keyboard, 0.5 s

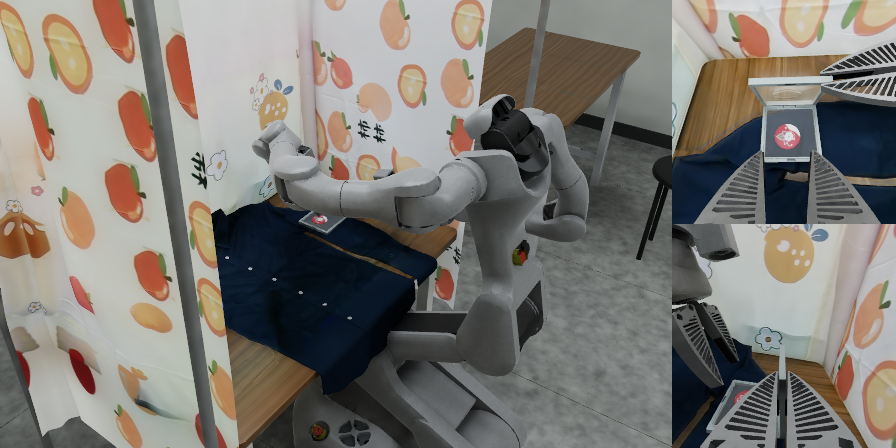R 27 1124 1816, -76 23 60, 57 -18 80, 9. L -79 1156 1771, 27 88 39, 81 1 -58, 58. Camera 1236, 0 56 83, 100 0 0

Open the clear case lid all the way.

R> d14 w19 k12 j8 x4 L> d8 f14 w12 i3 l2 x1
